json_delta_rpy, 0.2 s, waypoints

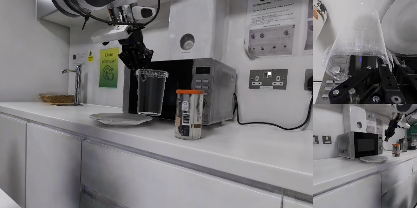R 457 -33 170, 48 1 -88, -1 100 1, 11. Camera -42 -457 119, 81 58 -5, 58 -81 5

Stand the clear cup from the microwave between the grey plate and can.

{"arm": {"position": {"x": -2.2, "y": -3.1, "z": -28.1}, "rotation": {"roll": -0.8, "pitch": -1.6, "yaw": -0.2}, "grip": 0.00}}
